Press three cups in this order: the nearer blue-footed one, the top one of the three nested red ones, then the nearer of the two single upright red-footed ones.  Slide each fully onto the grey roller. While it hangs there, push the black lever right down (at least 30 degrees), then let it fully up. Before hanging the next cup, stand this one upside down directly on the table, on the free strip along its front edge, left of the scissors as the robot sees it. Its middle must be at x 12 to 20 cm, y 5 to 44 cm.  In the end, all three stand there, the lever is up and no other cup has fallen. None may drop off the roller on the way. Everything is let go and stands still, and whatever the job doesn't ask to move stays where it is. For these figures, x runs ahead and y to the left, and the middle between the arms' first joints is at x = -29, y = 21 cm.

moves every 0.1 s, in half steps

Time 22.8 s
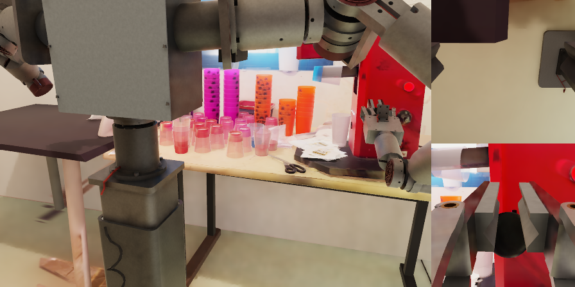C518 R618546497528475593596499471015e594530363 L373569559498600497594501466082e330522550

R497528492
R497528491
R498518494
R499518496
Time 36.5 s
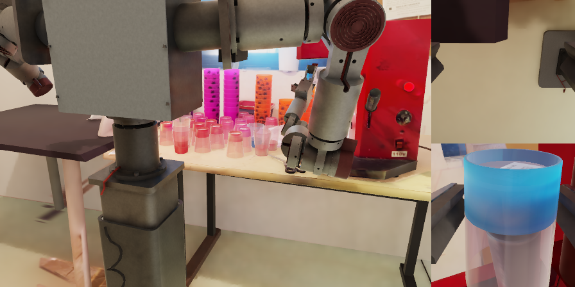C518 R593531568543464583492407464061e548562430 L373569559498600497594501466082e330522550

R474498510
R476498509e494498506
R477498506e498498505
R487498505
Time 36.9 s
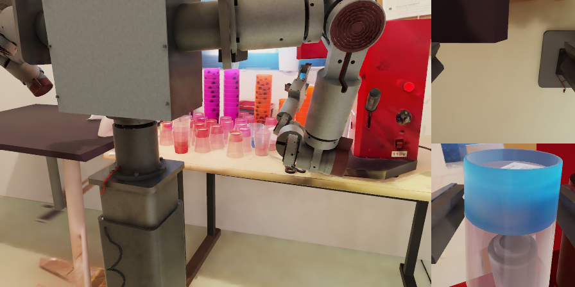C518 R587531569543464583492407464061e546561431 L373569559498600497594501466082e330522550

R489500504
R487500505
R484500504
R484498504
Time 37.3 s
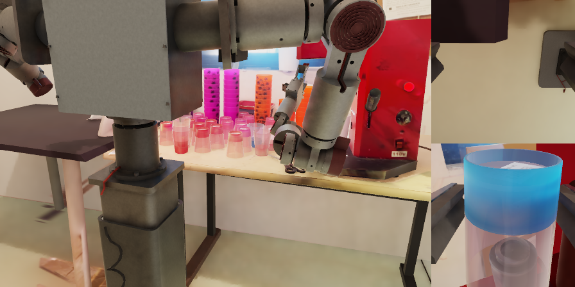C518 R585531570543464583492407464061e545561432 L373569559498600497594501466082e330522550

R485498505
R489498504
R491500503
R491500503
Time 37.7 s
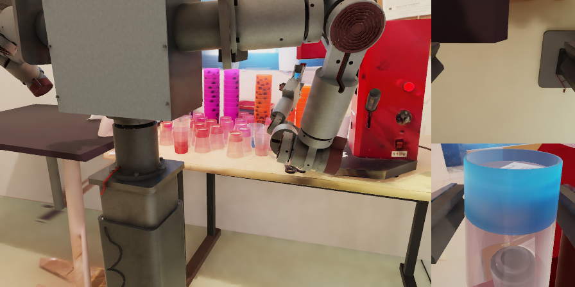C518 R582531571543464583492407464061e543560433 L373569559498600497594501466082e330522550

R491498503e508502504
R492498503e510502503
R494498502
R494500502
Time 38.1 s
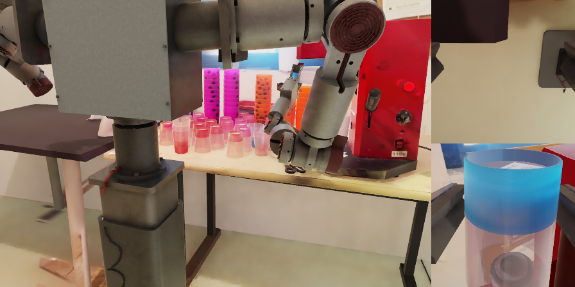C518 R581530571543464583492407464061e544560433 L373569559498600497594501466082e330522550

R494500502
R494500502
R494498502
R494500502
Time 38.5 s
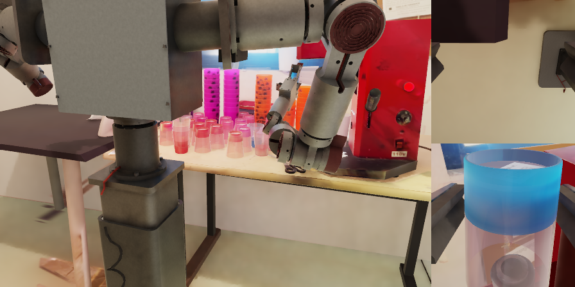C518 R580530572543464583492407464061e543560434 L373569559498600497594501466082e330522550

R496500501
R496498499
R494498500e511502500
R494500502e511502502
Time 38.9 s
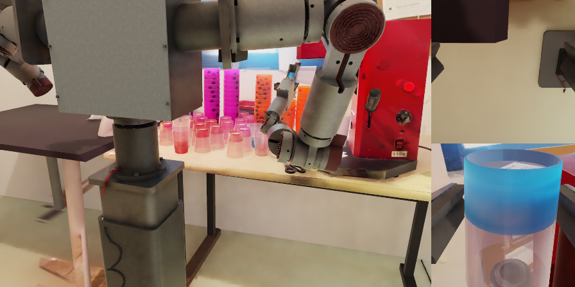C518 R578530572543464583492407464061e544560434 L373569559498600497594501466082e330522550

R497500503
R496500501
R496500501
hold
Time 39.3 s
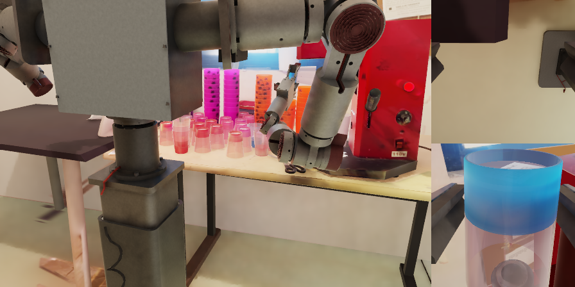C518 R578530572543464583492407464061e544560434 L373569559498600497594501466082e330522550

hold
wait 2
R494500502501498502500e502500499
R485500505502492506500e504502499
R470500511504486511500e508502499
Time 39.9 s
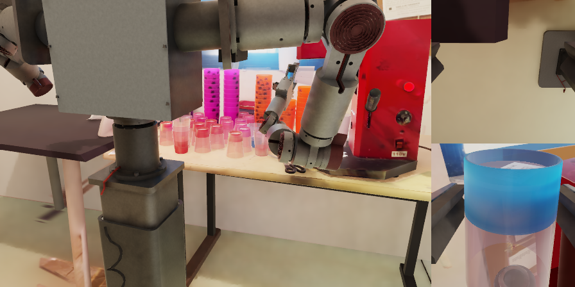C518 R576530573542464584495407462061e544560434 L373569559498600497594501466082e330522550

R454502514505480515500e513504500
R438506518506474523500e515504499
R427510520506468528500e518506498
R413514519505462530500e523506498
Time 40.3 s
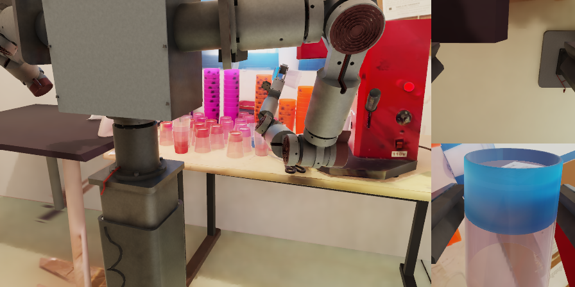C518 R561532577529467590523411460061e548561434 L373569559498600497594501466082e330522550

R404522516503460533500e525506497
R394530513500458536500e527506499
R386540507495456538500e529506498
R381550501491454539500e531506497
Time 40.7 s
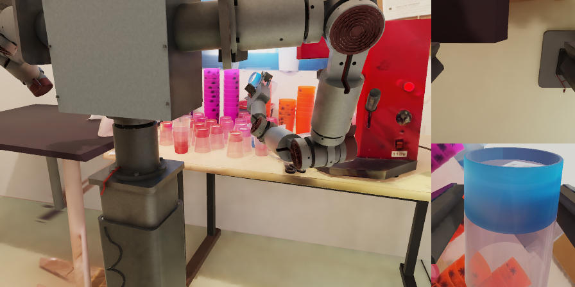C518 R541538579510472595554421471061e552563433 L373569559498600497594501466082e330522550

R380560491485454542500e533506497
R382570481481456541500e535506496
R383580472476458540500e535504496
R390586466473462537500e533502498
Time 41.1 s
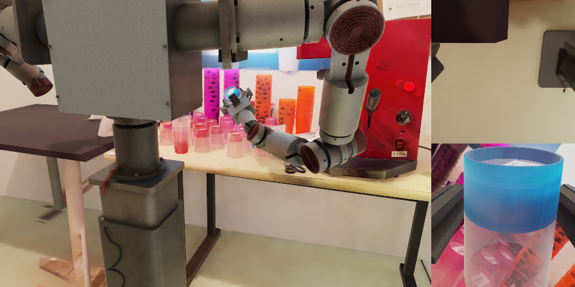C518 R512555575482486597584446507061e560564432 L373569559498600497594501466082e330522550

R400590458471466536500e533502498
R409594450467468533500e533502497
R421594446467472531500e532500495
R433590445467476527500e528500496
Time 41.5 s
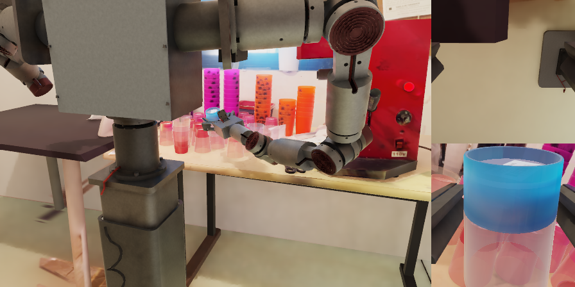C518 R494574564463502593590475537061e567564432 L373569559498600497594501466082e330522550

R447582447470480522500e526500497
R459572451474486516500e523498498
R468560458477490513500e518498498
R478544468481492511500e512500498
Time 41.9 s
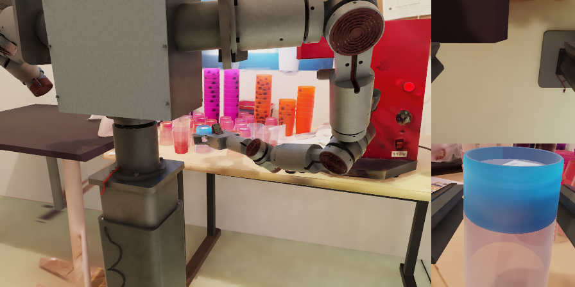C518 R485587554453513587587495548061e571564431 L373569559498600497594501466082e330522550

R489524481489494506500e510500498
R497510492e504500499
hold
hold
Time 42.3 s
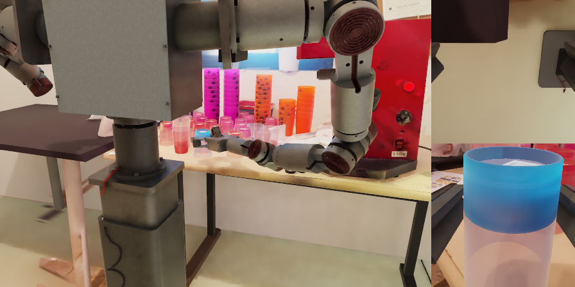C518 R484589553451515586586497550061e572564431 L373569559498600497594501466082e330522550

hold
hold
R503510509
R506518517
R508516521503500497500
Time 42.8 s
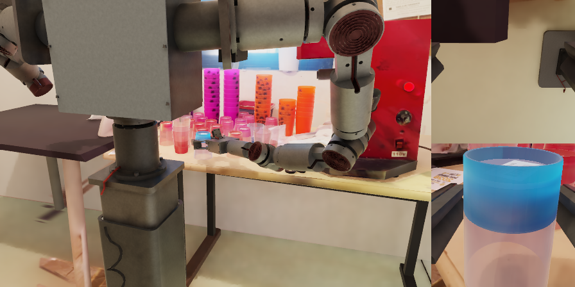C518 R485592554450515585586498551061e573563434 L373569559498600497594501466082e330522550

R508516521
R505514519
R502512512
R499512504
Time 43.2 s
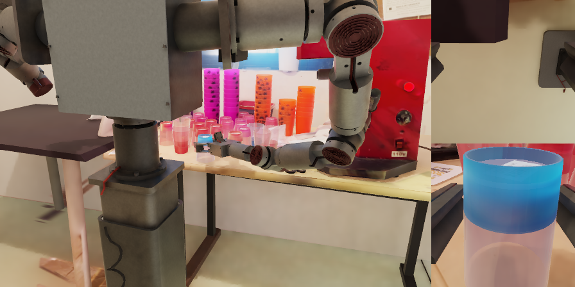C518 R486596557451515586586496550061e574562439 L373569559498600497594501466082e330522550

R500512500
R500512500
R498508501499500498514
R498504501499500498514
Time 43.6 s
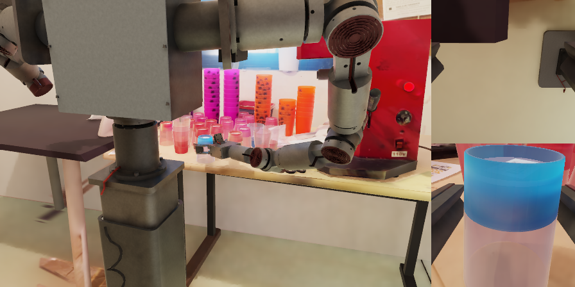C518 R486597558451515586586496550063e573561440 L373569559498600497594501466082e330522550

R499502498500500500510
hold
hold
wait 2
R501488497500500500509
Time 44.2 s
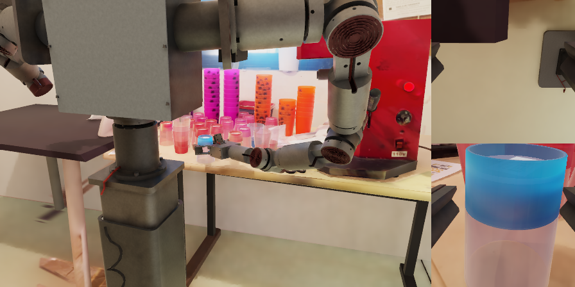C518 R486597558451515586586495550073e573561440 L373569559498600497594501466082e330522550

R502478495500500500509
R504474494498500501507
R506474494
R506474494
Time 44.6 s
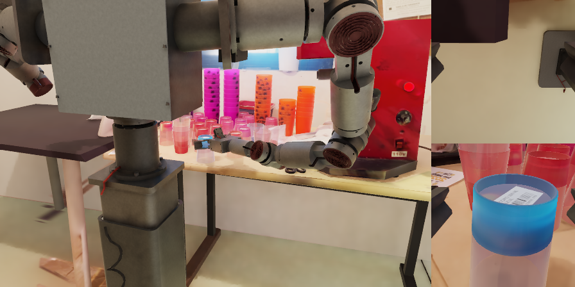C518 R486591556451515586586496550081e574562436 L373569559498600497594501466082e330522550

R504484494
R502482495
R502476495
R504474494
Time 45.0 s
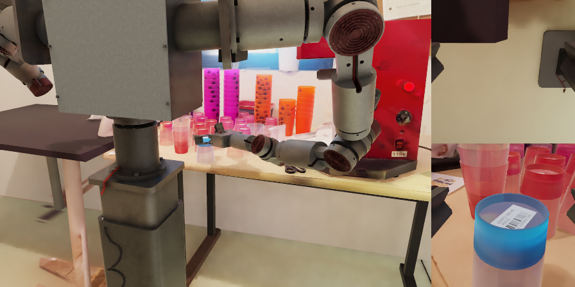C518 R487586556451515586586496550081e573563432 L373569559498600497594501466082e330522550

R504474492
R504474492
R502482495
R501494497
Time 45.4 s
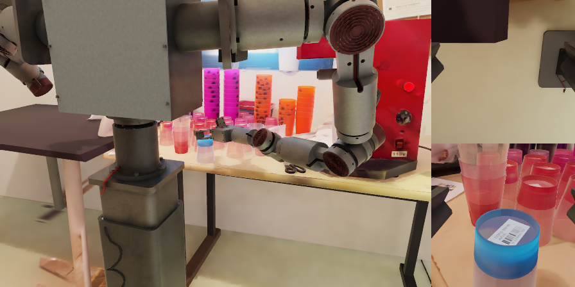C518 R488582555451516586586496550081e572564428 L373569559498600497594501466082e330522550

hold
hold
hold
R497500503e500500506
R486498514503502501500e491498516
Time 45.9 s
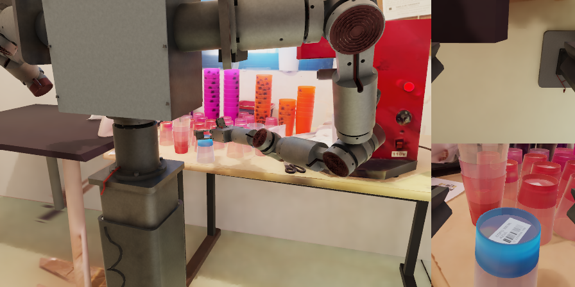C518 R488583555451516586587497550081e571564429 L373569559498600497594501466082e330522550

R473494527503502501500e476498528
R460488536503500503500e468496539
R450484539503500503500e461492546
R443480542504500505500e453490547
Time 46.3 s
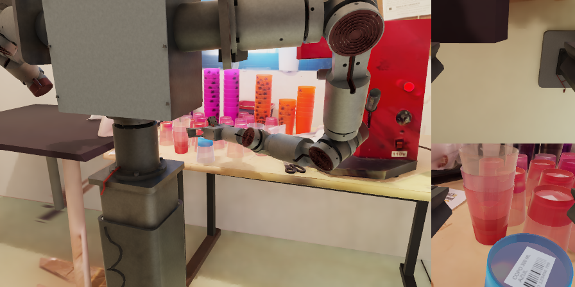C518 R480581562452514586587498549081e564563436 L373569559498600497594501466082e330522550

R441480536504500505500e455488546
R447480530e461486540
R455482523501498504500e470488530
R471488515500498506500e487492522
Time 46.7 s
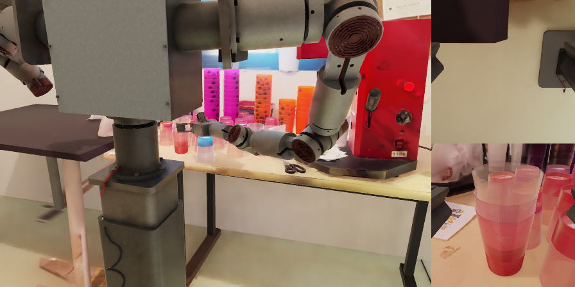C518 R470578568451511586587500549081e557561443 L373569559498600497594501466082e330522550

R489492506e495496508
R498496501
hold
hold
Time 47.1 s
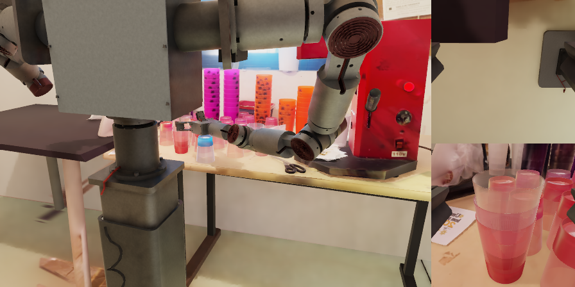C518 R470577569451510586587499549081e556560445 L373569559498600497594501466082e330522550

hold
R493504511
R487506522
R484502525
R483502523
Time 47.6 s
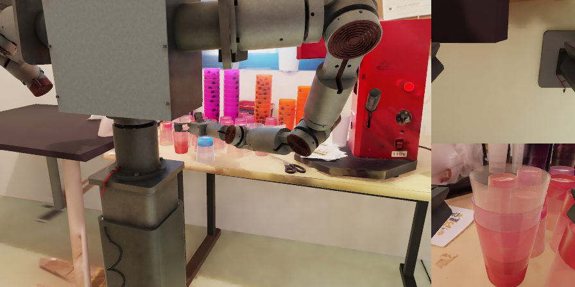C518 R468579572451511586587500549081e555559448 L373569559498600497594501466082e330522550

R486500520
R486498520
R485500523
R484498525
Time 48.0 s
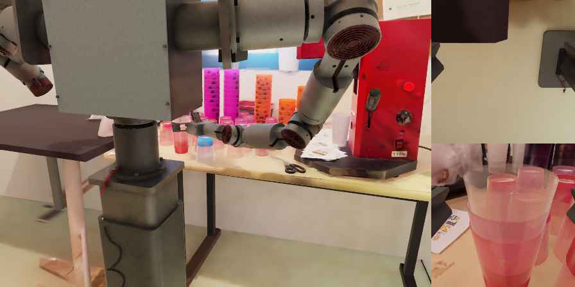C518 R465581576451511586587500549081e552556454 L373569559498600497594501466082e330522550

R482496526
R482498526
R482498526
R484496525
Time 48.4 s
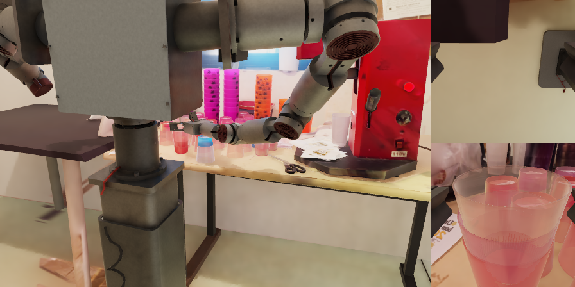C518 R462581581451511586587500549081e548552460 L373569559498600497594501466082e330522550

R487494517
R492494507502498499494
R498498501502500499494
R500500500501500497489
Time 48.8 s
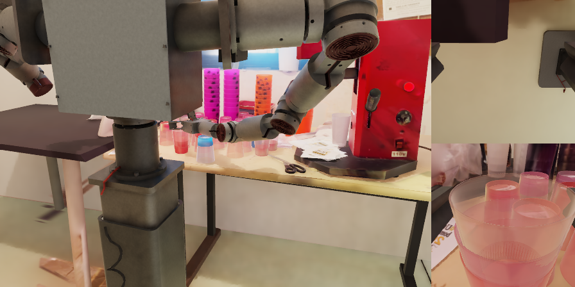C518 R461580583451510586587499550077e546549462 L373569559498600497594501466082e330522550

R500500500500500500489
R500500500500500500489
R500500500500500500489
R500500500500500500494
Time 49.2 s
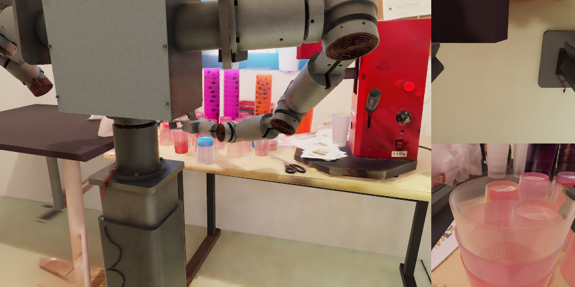C518 R461580583451510586587499550072e546549462 L373569559498600497594501466082e330522550

R500500500500500500494
R500488500500500500494
R500476500500500500504
R502472499
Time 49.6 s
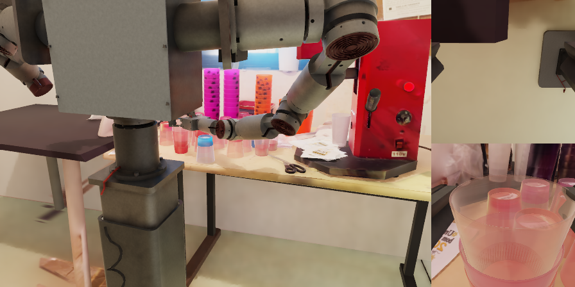C518 R460576583450510586587499550072e546550462 L373569559498600497594501466082e330522550

R503472501
R503474501
R502474499
R502474499
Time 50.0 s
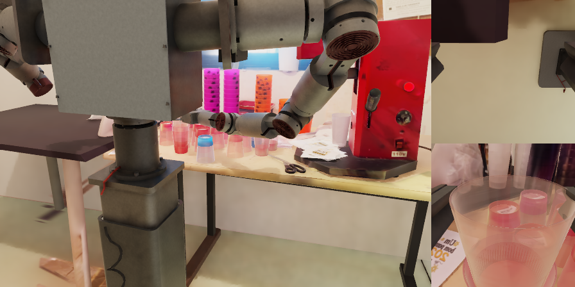C518 R460571583450510586587499550072e547551460 L373569559498600497594501466082e330522550

R502482499
R502482499
R500476500
R500472500
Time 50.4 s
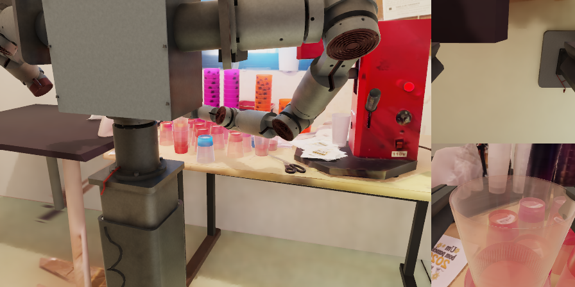C518 R461566583451510586587499550072e546552458 L373569559498600497594501466082e330522550

R500472500
R500474500
R500472500
R500472500
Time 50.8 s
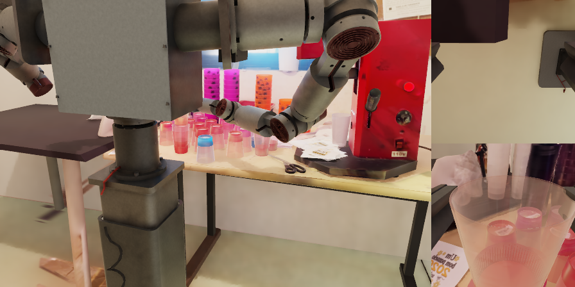C518 R461560584451510586587499550072e545552457 L373569559498600497594501466082e330522550

R499482498
R499492498
hold
hold
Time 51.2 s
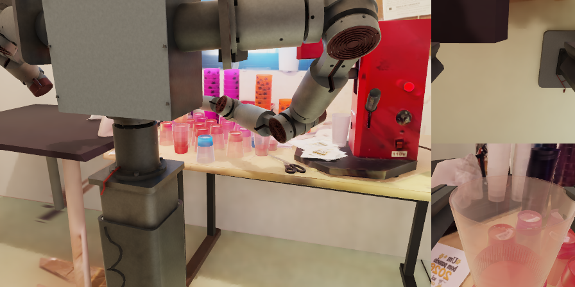C518 R461558584451510586587499550072e544553456 L373569559498600497594501466082e330522550

hold
R507500502499502503500e502500499
R526498508499504509500e510504498
R553496517497510516500e522508496
R582494526493516528500e531510493
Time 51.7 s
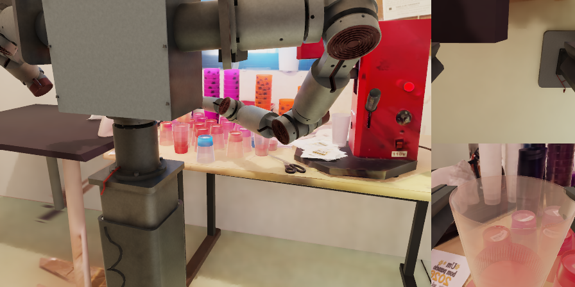C518 R465558585453508588588508547072e546553455 L373569559498600497594501466082e330522550

R605490526498518529500e543514491
R628490526496520536500e552516485
R647490523498522541500e559516481
R662486518499524545500e564516477
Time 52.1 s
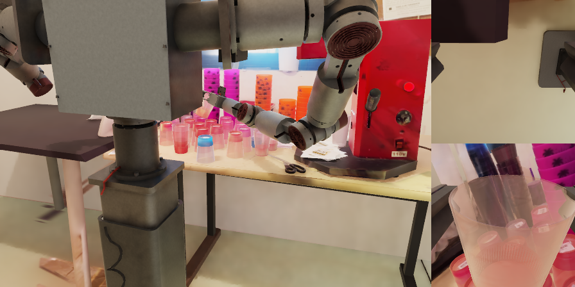C518 R490554590465499594588534533072e556556453 L373569559498600497594501466082e330522550

R674482509500524547500e568514471
R681478500503522554500e573512467
R684474491505520554500e576508464
R682470479509520548500e577504459
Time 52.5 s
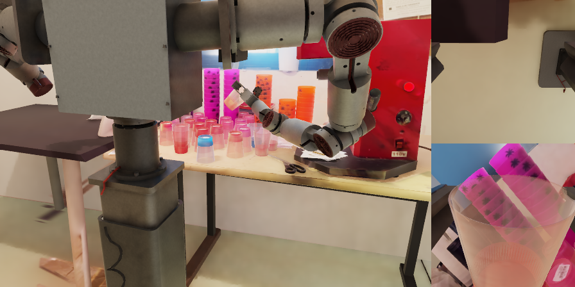C518 R531547590485485598569569521072e572559445 L373569559498600497594501466082e330522550

R678468469510518552500e576500457
R669466462511514549500e574496456
R658462455514510544500e569492456
R644462452514508539500e565490455
